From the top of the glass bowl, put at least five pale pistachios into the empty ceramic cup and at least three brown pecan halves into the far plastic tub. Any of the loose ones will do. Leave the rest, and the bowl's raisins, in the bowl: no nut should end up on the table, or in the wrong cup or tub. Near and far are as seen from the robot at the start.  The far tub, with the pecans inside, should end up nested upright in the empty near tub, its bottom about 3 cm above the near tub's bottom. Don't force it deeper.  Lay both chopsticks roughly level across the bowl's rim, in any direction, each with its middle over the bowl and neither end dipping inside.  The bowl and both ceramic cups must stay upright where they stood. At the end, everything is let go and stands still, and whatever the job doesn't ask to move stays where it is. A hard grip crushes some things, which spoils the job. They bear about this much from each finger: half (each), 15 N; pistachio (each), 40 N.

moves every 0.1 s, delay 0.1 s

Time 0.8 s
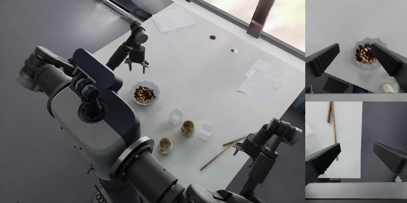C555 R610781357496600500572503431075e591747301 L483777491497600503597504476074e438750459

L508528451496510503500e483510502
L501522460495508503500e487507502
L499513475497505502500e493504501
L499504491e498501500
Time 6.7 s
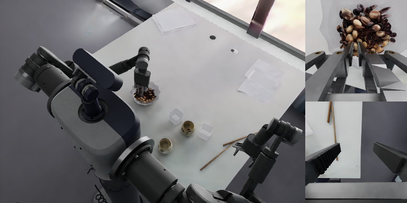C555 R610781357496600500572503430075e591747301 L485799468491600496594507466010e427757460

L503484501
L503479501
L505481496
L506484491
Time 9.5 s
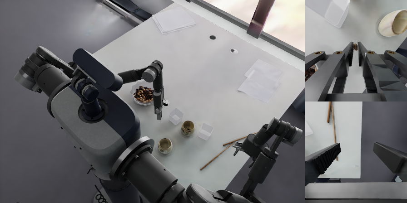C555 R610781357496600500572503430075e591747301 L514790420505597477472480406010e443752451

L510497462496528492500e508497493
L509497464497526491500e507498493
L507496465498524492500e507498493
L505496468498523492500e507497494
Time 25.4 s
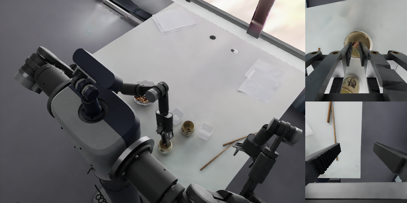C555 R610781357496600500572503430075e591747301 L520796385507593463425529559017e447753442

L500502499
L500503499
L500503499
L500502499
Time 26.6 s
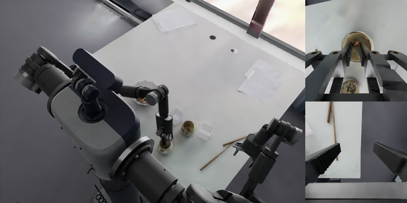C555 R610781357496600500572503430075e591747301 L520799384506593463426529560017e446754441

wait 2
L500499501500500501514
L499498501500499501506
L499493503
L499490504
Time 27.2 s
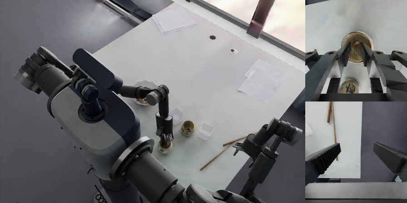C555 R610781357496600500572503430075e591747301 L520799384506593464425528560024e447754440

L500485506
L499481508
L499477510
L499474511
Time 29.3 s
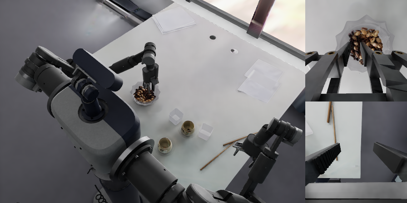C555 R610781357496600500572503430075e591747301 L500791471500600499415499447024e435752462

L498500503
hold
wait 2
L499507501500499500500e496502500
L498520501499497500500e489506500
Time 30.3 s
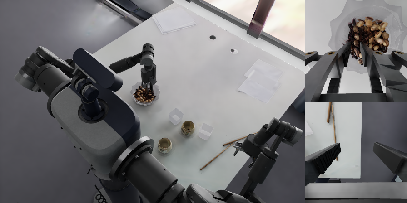C555 R610781357496600500572503430075e591747301 L498797474500600500419500441024e430754463

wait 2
L500501499501500501495
L500502499501500501495
L500502499
L500502499
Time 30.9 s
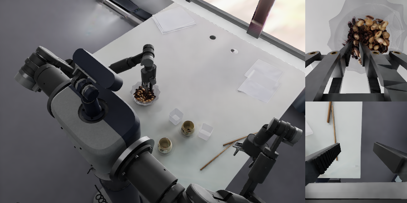C555 R610781357496600500572503430075e591747301 L498798475499600501419500442019e430754463

L500502499
L500502500
L500503500
L499503500
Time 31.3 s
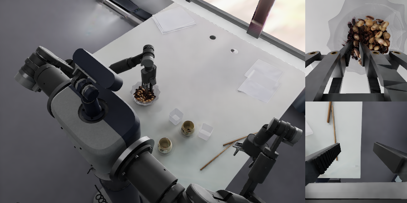C555 R610781357496600500572503430075e591747301 L498798474499600501419500442019e430754463

L499503500
L500503500
hold
Le498498505
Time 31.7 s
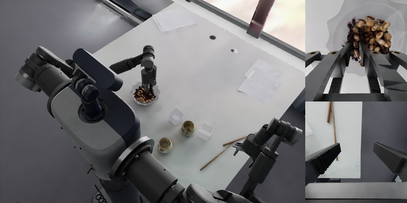C555 R610781357496600500572503430075e591747301 L498799474499600500419500441019e430754462

L500502500e497499505
L499502501
hold
L500502499
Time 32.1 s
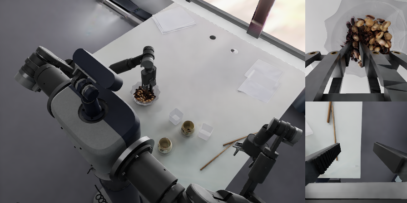C555 R610781357496600500572503430075e591747301 L498800474499600501419499442019e429754463

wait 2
L500501499
L500502499
L500502500
hold
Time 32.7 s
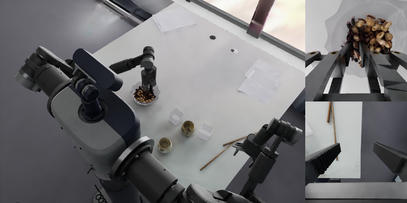C555 R610781357496600500572503430075e591747301 L498801474499600501419500442019e429754463

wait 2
L500499500
L500498500
hold
L500499500500500500489
L500499500500500500489
L500500499500500500494
hold
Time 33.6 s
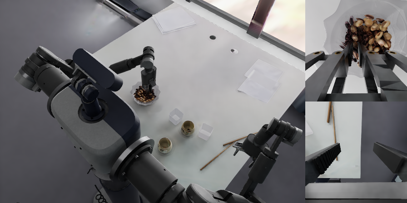C555 R610781357496600500572503430075e591747301 L498801474499600501419500442012e429754463

L500495500
L500489500
L501480500
L502472500
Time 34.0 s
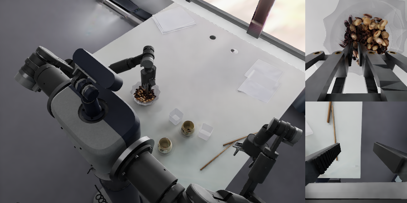C555 R610781357496600500572503430075e591747301 L497797474497600501419498442012e431753464

L504471492
L506474484
L507476481
L507476481
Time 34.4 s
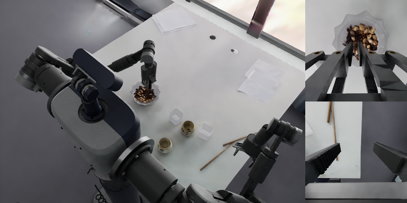C555 R610781357496600500572503430075e591747301 L498787470498600501419499441012e436750463

L505486489e508493501
L503496497e501496505
hold
hold
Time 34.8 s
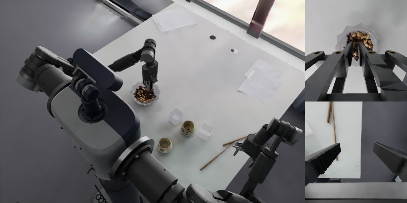C555 R610781357496600500572503430075e591747301 L499782466498600500419499441012e440748462

hold
L509504485498502499500e503501496
L530512444493505496500e509503486
L545519395486509493500e515506474
L544519359481511493500e518507465
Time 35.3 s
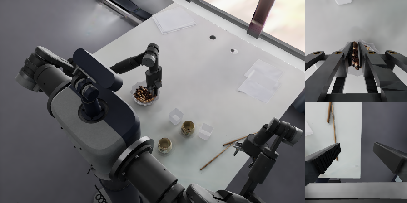C555 R610781357496600500572503430075e591747301 L512786443505599490415499447012e443749457

L530512347480510496500e519505463
L513503365482509498500e517503467
L501499413488506500500e510502478
L498499466495502500500e504501491
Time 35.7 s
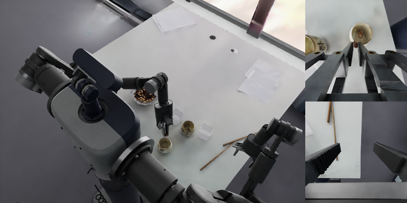C555 R610781357496600500572503430075e591747301 L520789392507594466410491458012e449750446

L500500494
hold
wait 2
L501510495e499502497
L502530487e494508492
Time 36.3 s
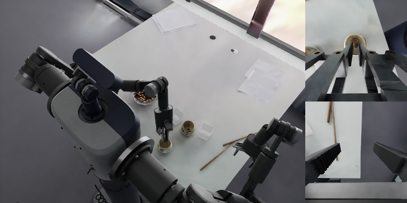C555 R610781357496600500572503430075e591747301 L520789387507593463409490459012e449751444

L500534486e492510491
L498518493e496505495
L499504499
hold
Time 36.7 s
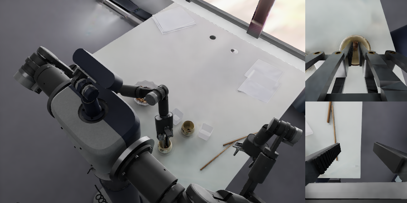C555 R610781357496600500572503430075e591747301 L520799383506593463410489458012e446754442

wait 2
L499499500501501500508
L499499501501501500508
L499494503500500500506
L499489505
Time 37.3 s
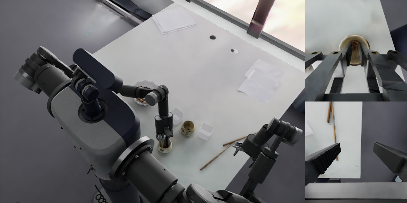C555 R610781357496600500572503430075e591747301 L520798384506593463409490459017e447754442

L499484507
L499481507
L500477509
L500474511
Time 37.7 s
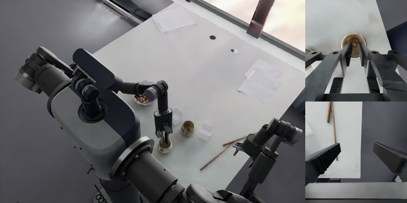C555 R610781357496600500572503430075e591747301 L518791387505593464409489459017e448752444

L499478511
L499483511
L500491507
L500497502
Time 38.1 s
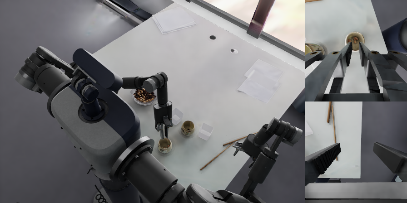C555 R610781357496600500572503430075e591747301 L518784390506593463409490459017e450749446

hold
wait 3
L502505524503493502500e496501505
L500516585510475506500e484505518
L486522647517457511500e471507531
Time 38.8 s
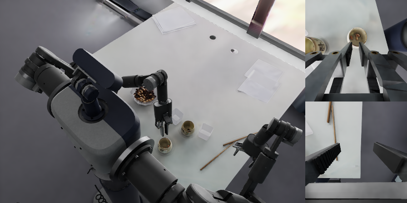C555 R610781357496600500572503430075e591747301 L519786407507595471418489444017e447750450

L461519675519447514500e464506537
L470509601511469508500e478503522
L465503579509475506500e481502518
L461500577509474507500e482501516
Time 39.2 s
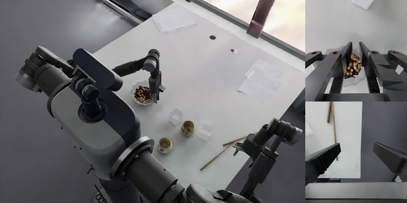C555 R610781357496600500572503430075e591747301 L505791460502600496464497407017e437751460

L479500539504487503500e490500509
L496500507
hold
hold
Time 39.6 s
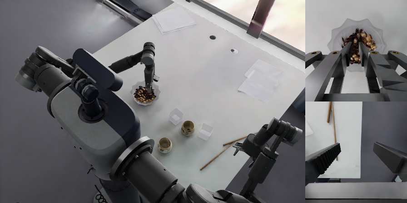C555 R610781357496600500572503430075e591747301 L500791471500600500476500403017e434752463

hold
L501508500e498501501
L501523500e491505501
L498526500500500501500e489506501
L497514500e495502501
L499503500
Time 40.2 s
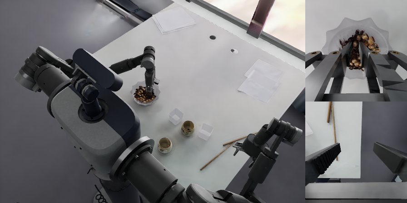C555 R610781357496600500572503430075e591747301 L500798470500600500476500403017e431753463

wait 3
L499501500
L499502500500501501500
L500503500
hold
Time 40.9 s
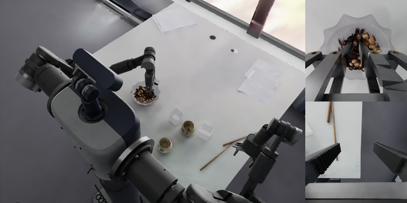C555 R610781357496600500572503430075e591747301 L500799470499600500476500403017e431753463

L499502500
L500502500
hold
L500501500
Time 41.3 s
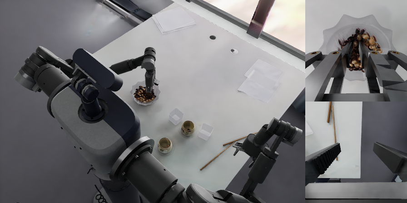C555 R610781357496600500572503430075e591747301 L500799470499600500476500403017e431753463

L500502500
L499502500
L499502500
L500503500
hold
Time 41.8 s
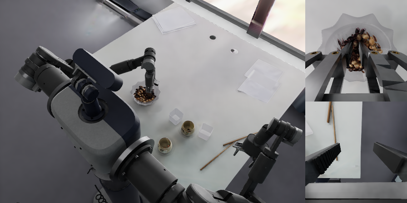C555 R610781357496600500572503430075e591747301 L500800470499600500476500403017e430754463

hold
Le498498505
L500501500e498498505
L499502501
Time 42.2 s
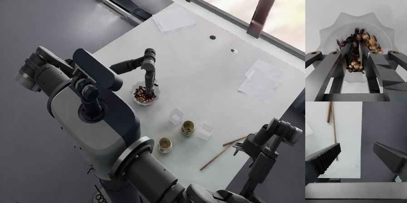C555 R610781357496600500572503430075e591747301 L500801470499600500475500403017e430754464

L500500500
L500500500
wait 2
L500500500500500500490
L500499500500500500490
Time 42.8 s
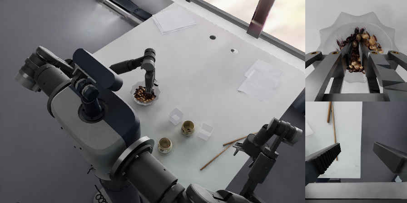C555 R610781357496600500572503430075e591747301 L500801471499600500475500403014e429753464

L500500500500500500494
hold
L500495500
L500490500
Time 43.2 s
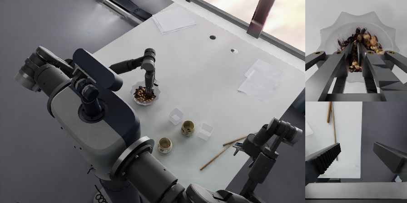C555 R610781357496600500572503430075e591747301 L500801471499600500475500403010e430753464

L501479500
L501470500
L505471492
L507475485
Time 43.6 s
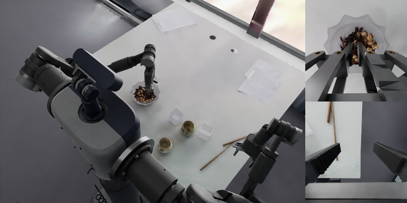C555 R610781357496600500572503430075e591747301 L499791469498600500475500403010e434750464

L507476482
L506476481
L505485488e509493501
L504495496e502496505
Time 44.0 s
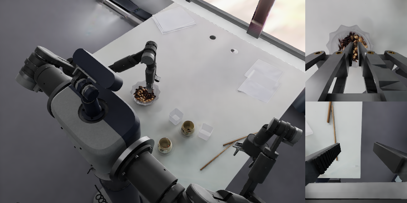C555 R610781357496600500572503430075e591747301 L501782462498600499475499403010e439748462

hold
hold
hold
L507504486498500499500e502501496
L525513446493501496500e508505485
